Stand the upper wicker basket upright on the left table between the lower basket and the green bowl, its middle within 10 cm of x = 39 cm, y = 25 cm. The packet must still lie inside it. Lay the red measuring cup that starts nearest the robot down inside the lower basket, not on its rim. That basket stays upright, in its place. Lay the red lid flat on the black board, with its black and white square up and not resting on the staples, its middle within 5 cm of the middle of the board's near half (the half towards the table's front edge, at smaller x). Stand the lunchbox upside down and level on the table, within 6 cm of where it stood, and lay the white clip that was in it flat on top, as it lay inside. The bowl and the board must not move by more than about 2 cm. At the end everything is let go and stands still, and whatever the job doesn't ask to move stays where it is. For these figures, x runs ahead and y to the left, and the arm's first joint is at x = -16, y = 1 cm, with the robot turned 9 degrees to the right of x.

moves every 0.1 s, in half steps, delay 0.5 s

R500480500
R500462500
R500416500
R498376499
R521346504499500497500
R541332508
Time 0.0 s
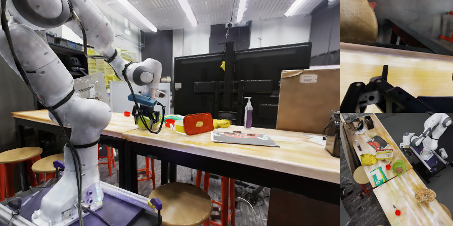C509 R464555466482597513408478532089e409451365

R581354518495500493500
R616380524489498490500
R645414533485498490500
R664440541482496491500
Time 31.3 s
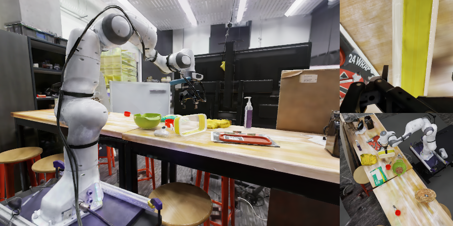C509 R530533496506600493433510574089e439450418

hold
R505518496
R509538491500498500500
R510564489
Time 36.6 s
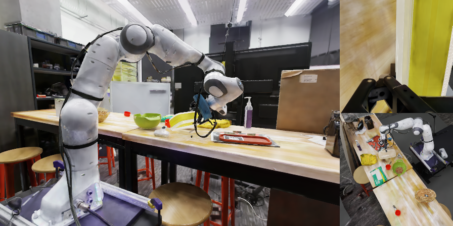C509 R530546494443552564465414538071e464462417

R500496500
hold
R497500496
R497502496
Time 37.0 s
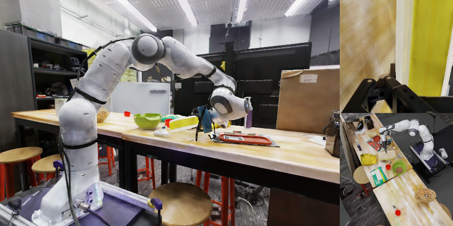C509 R530552495437533570477406524071e474470418

R497502496
R497502496
R497502496
R497502496
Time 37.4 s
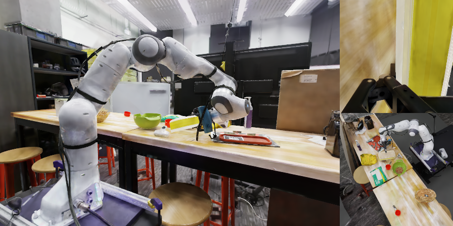C509 R531551496437533570476406524071e474470418

R497502496
R497502496
R497502496498500499518
R497502496498498499518
R497500496498498499518
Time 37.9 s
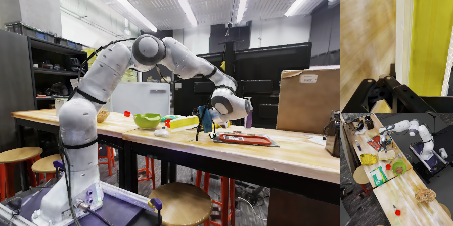C509 R531551496437533570477406525071e474470418

R497500496498498499512
R506506488496500495500
R515512481492500494500
R527512469489500490500
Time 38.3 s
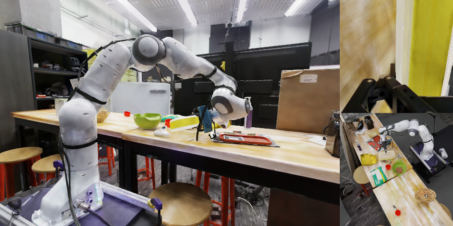C509 R531551495437534570478406525074e474470418

R539512464490500488500
R545484465482500479500
R547460466472500472500
R537424481460500459500
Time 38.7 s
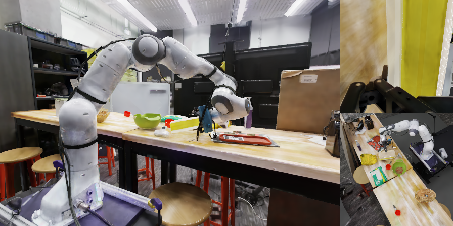C509 R531551494437535569477406526089e474470418

R524398497450500449500
R502398522447494441500
R484406539447488438500
R461436557448480435500
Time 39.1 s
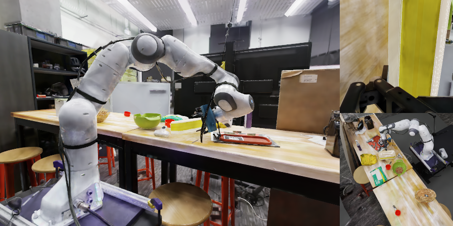C509 R535551487439545565471410534089e471467417

R448462565450474436500
R419486550453468435500
R395498533456464437500
R370508489467466447500
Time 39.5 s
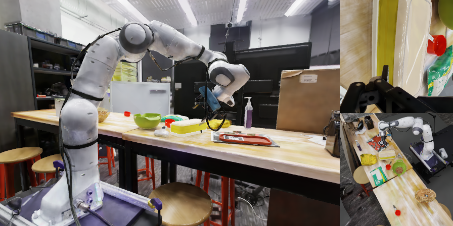C509 R537535486452574547448433553089e459458416

R354512451478470457500
R349520414488476467500
R347524395494480472500
R366556403498484478500
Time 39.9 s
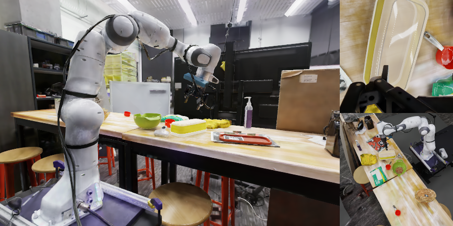C509 R526529494475596516423471556089e443451415

R384588419499486481500
R424620451501490485500
R459640479503492490500
R484632496504496493500
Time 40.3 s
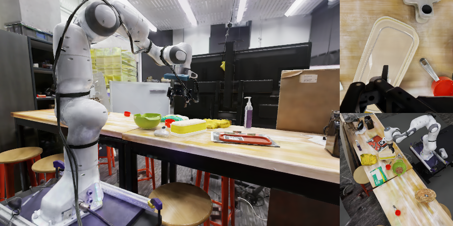C509 R506530486491600500412492547089e427445403

R499616506503496495500
R508586511503498495500
R510564515
R512538515
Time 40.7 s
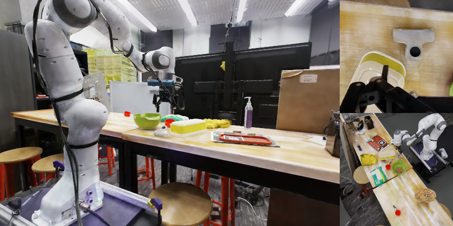C509 R491543475497600499409498542089e417444390

R512522515
R512510515
R512506515
R512506515
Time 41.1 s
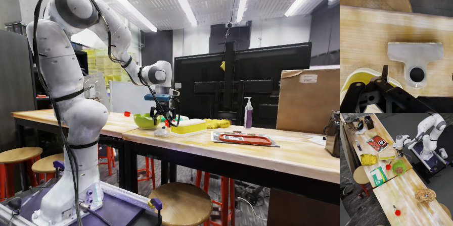C509 R489558474498600499409499542089e417444392

R512506515
R510508512
R507506508
R503504506
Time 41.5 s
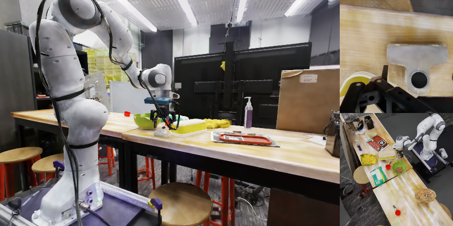C509 R489560474498600499409499542089e418444393

R502500505
R501498503
R501496503
R502496501
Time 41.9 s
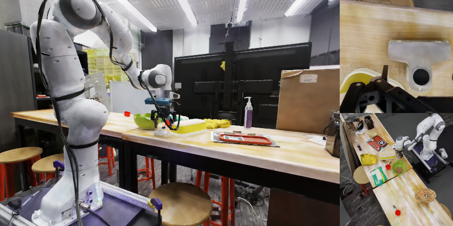C509 R491561475500600500409500542089e419444394

R502496501
hold
hold
hold
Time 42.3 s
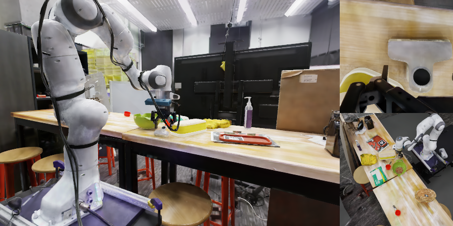C509 R491561476500600500409500542089e419444394

hold
R499500497499498502460
R499500497499498502460
R499500497499500502460
R499500497499500502460
R499500497499500502460
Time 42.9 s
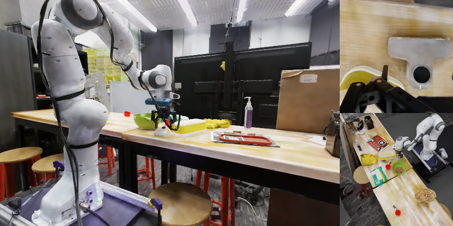C509 R491561476500600500409500542089e419444394

R499500497499500502460
R499500497499500502460
R499500497499500502461
R499480497499500502466
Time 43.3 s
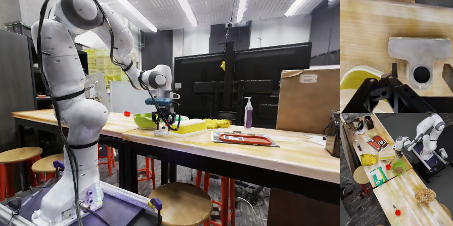C509 R491561476500600500409500541058e419444394

R500462500500500500466
R502418501500500500466
R500382500
R512360506503488499490
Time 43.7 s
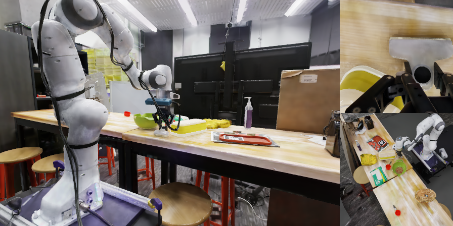C509 R491561476500600500409500541034e419444394

R525354513504478497490
R548394525504460497490
R567436533501446498490
R581476540500436500490
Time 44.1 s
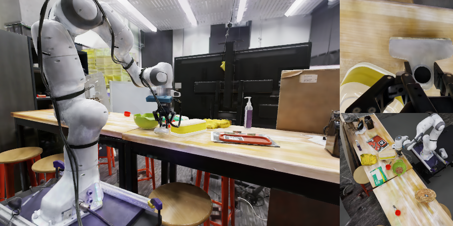C509 R492554477499600498409499541034e419444393

R588500548497432501490
R591508554496430500490
R591508559496430500490
R590502561497430501490
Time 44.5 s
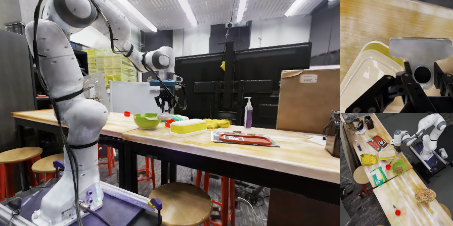C509 R497534479500600501403500525034e418444392

R590498561499430502490
R587502562499430502490
R585506562501432503490
R563526553501450503490
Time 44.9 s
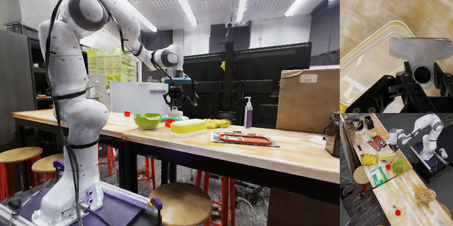C509 R510534484500600500401500490034e426445400

R542542540503468504490
R522546527503482504490
R511540522504492502490
R510522519505498498490
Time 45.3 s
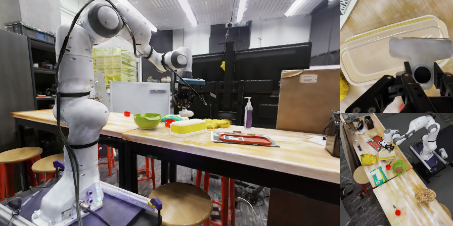C509 R521535490501600499409500459034e433447410

R508506520508500497490
R508502520509500496490
R508502520508500497490
R507502517508500497490
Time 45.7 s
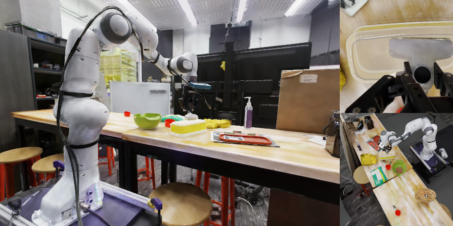C509 R527542493498600496418496443034e439450418

R507502517508500497490
R506502514508502497490
R503500508
hold
R496500500
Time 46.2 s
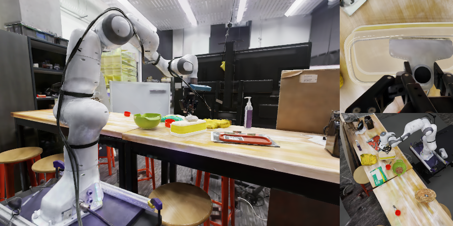C509 R528543494499600496419497442034e440450419

R494502499
R494502499
R495500497
R495500497
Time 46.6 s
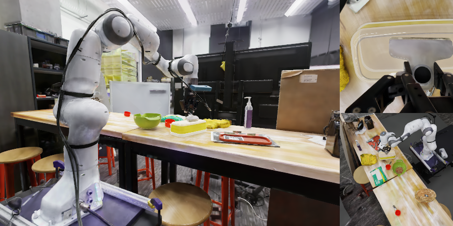C509 R529543496500600500418500443034e440450419

R495500497
R495500497
R495500497
R495500497
